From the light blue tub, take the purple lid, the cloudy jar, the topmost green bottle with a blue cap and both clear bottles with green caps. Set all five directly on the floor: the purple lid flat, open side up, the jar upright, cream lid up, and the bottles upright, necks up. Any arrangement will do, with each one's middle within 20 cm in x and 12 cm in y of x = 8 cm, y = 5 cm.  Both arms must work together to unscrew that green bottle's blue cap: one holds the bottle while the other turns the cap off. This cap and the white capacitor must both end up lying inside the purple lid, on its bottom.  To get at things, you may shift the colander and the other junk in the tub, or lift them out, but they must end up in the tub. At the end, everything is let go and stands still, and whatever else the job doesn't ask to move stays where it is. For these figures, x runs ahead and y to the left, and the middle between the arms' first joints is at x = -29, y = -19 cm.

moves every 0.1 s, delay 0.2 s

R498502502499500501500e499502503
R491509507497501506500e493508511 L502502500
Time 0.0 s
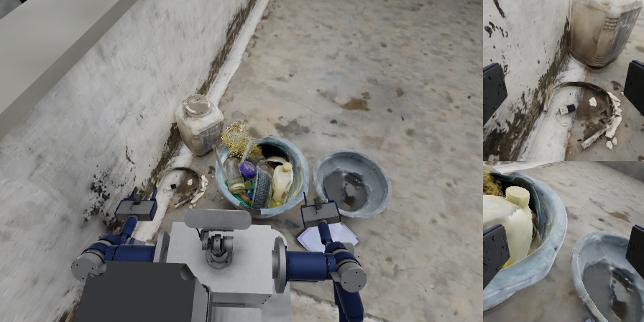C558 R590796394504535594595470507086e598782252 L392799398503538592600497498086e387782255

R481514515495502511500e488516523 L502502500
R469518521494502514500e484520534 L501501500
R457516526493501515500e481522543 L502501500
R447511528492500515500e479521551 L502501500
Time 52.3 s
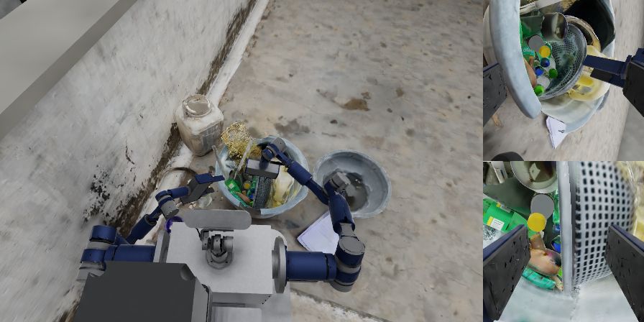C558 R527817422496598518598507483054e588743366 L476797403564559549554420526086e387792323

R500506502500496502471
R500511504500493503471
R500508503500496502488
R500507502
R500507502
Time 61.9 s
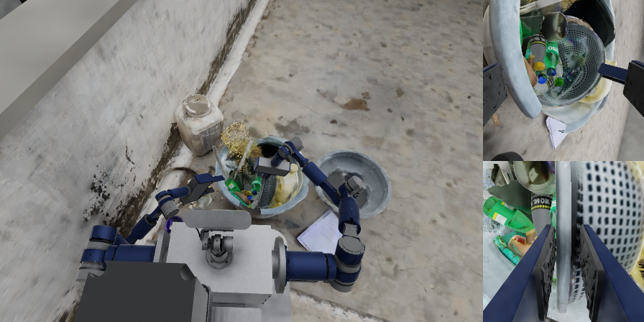C558 R535811423485597518598517491016e601743364 L476797403564559549554420526086e387792323

hold
hold
hold
hold
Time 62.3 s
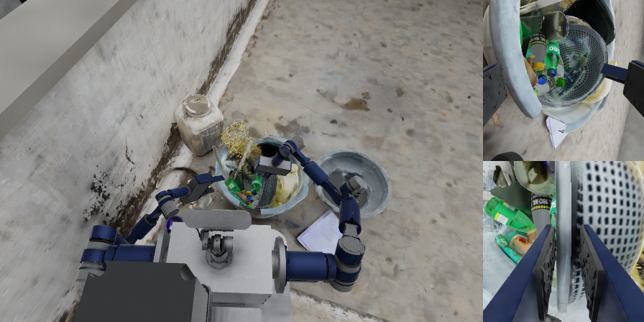C558 R535811423485597518598517491016e603742364 L476797403564559549554420526086e387792323

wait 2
R504495499500500502490
R507490499501500503490
R508489500501500504490
R508489500500500504490
R509488499500500504490
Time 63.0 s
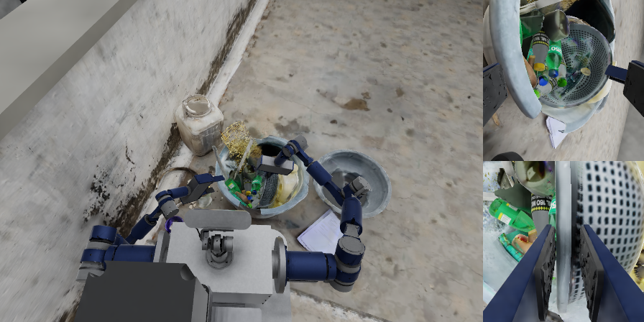C558 R537807423480596519597522491016e607742362 L476797403564559549554420526086e387792323

R509488499500500504490
R509489500500500504490
R509489500500500504490
R511489499500500505490
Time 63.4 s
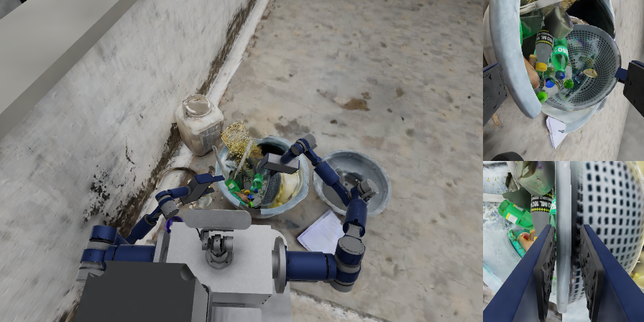C558 R541803423476595519596526491016e612741360 L476797403564559549554420526086e387792323

R512489499501500507490
R513489499501500507490
R514490499500501507490
R514490499500500507490
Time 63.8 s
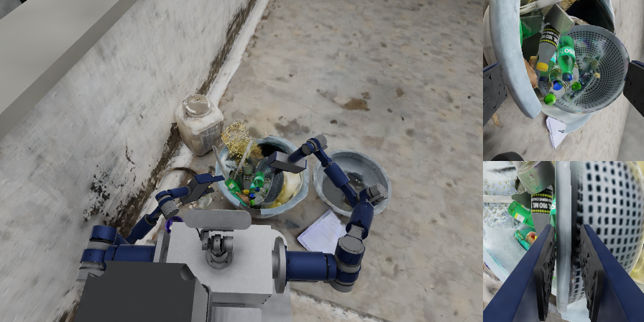C558 R546797422466592520593536491016e620741355 L476797403564559549554420526086e387792323

R514491498500500508490
R513492498500500508490
R511493499500500507490
R509494499500500506490
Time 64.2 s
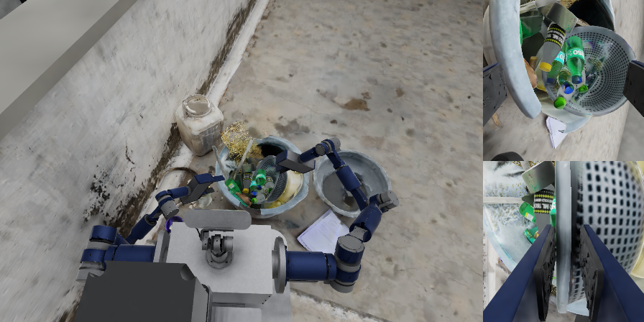C558 R551794422457588521589545492016e627741351 L476797403564559549554420526086e387792323

R506497499500501504490
R505498500500501503490
R505498500501500503490
R505498499500500503490
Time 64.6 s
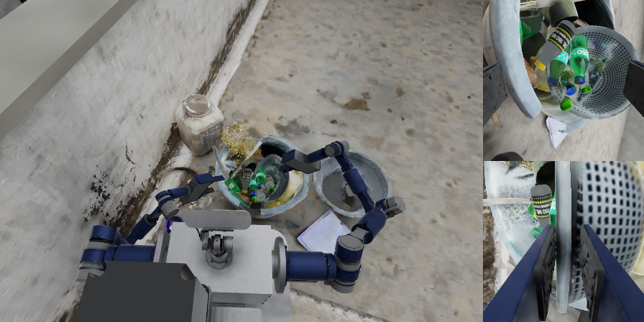C558 R554792421451584522585552492016e631742347 L476797403564559549554420526086e387792323

R505498499500500503490
R505497500
R505498500500500503490
R504498500
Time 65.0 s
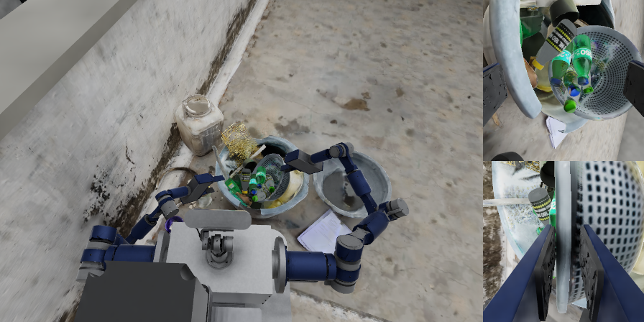C558 R556791421447582522583555493016e633742345 L476797403564559549554420526086e387792323

R502499500
hold
hold
hold
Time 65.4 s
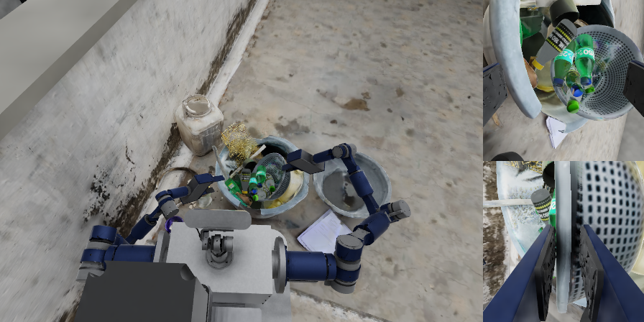C558 R556790421446581522582556493016e634742344 L476797403564559549554420526086e387792325

L505503500500502501500e502499503
L518509501501508504500e508497513
L533515501501516507500e515492525
L544517500501522508500e520488535
L548515499501524507500e523483539
L546510498501524506500e524480539
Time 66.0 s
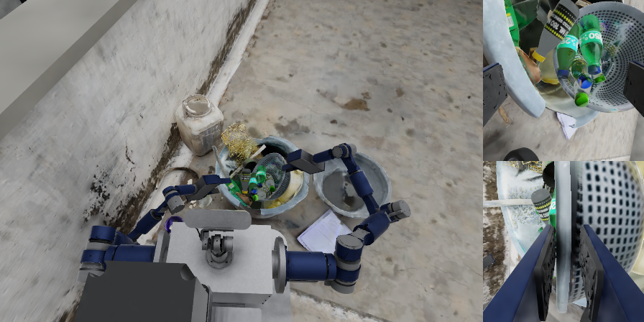C558 R556790421446581522582556493016e634742344 L488803403567565535566426512086e392789332

L540505497500522505500e523479535
L530501497500517503500e518481528
L518499498500510501500e510488516
L507499500500504500500e504495506
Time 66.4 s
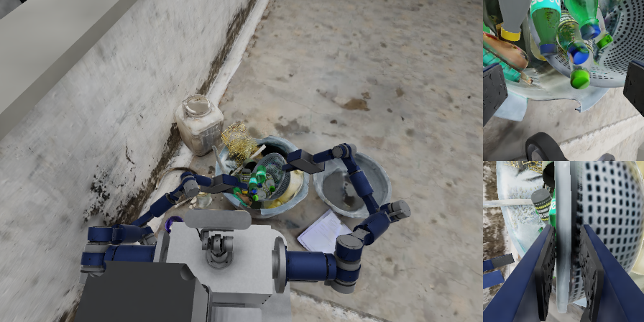C558 R556790421446581522582556493016e634742344 L506807401570570513571431488086e401782345

hold
hold
hold
hold
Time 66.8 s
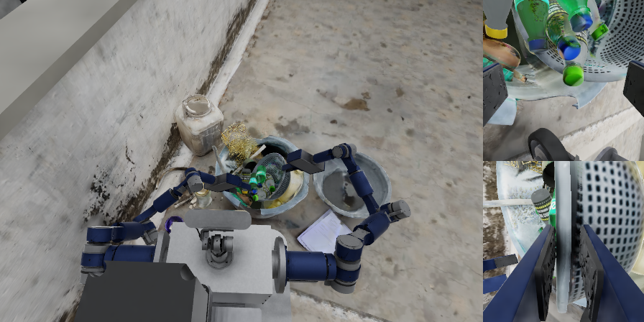C558 R556790421446581522582556493016e634742344 L507807401571570511571431486086e405779348

L504504499498502499500e504499500
L513514495494506498500e513497502
L521518490491509496500e520495502
L519512491492507495500e517495502
L510503496496503497500e508498501
L502499499
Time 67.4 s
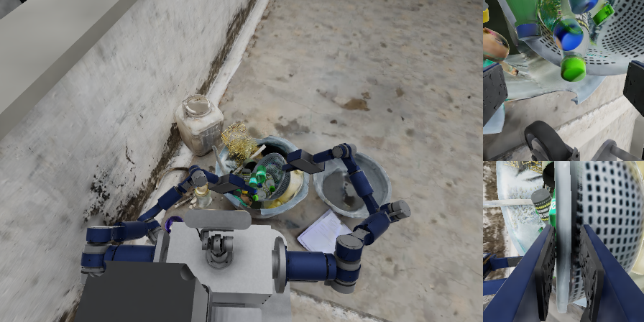C558 R556790421446581522582556493016e634742344 L513813398574567497566426487086e408778348

L500500500
hold
hold
hold
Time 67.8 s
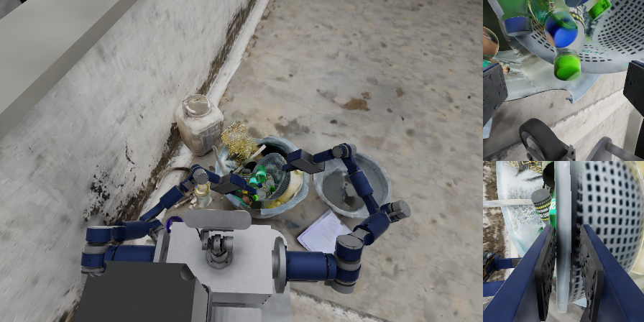C558 R556790421446581522582556493016e634742344 L514813397574567496566426487086e410778348

hold
L506505499500500499492
L512509498501500499492
L515511498501501499484
L514511498500501499484
L508506499500500499484
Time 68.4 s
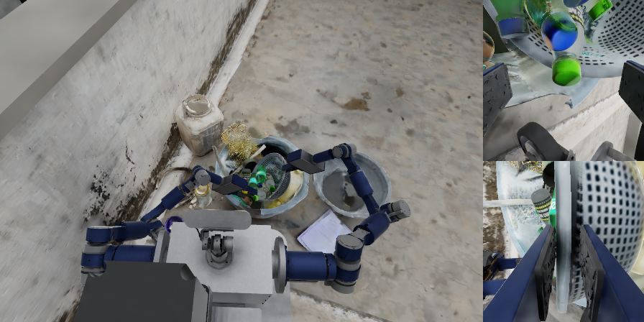C558 R556790421446581522582556493016e634742344 L517815397575566497565425485071e412778348

L507505499500500499484
L507507499500500500490
L507506500
L504503500
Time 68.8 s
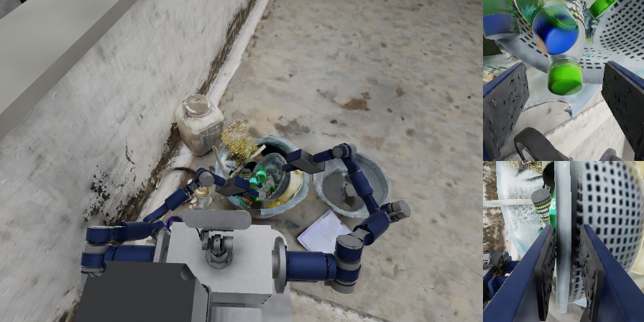C558 R556790421446581522582556493016e634742344 L521818397576565497564424486051e414778347

L503503500
L504503500
L504504500
L505504500
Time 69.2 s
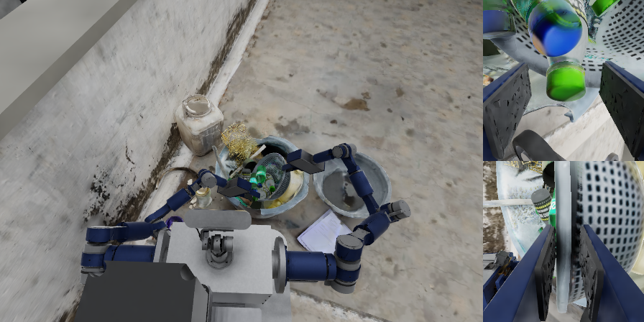C558 R556790421446581522582556493016e634742344 L523820397576565496564425486050e416777347

L504504500
L502502500500500500492
L501500500500500500492
L501500500500500500484
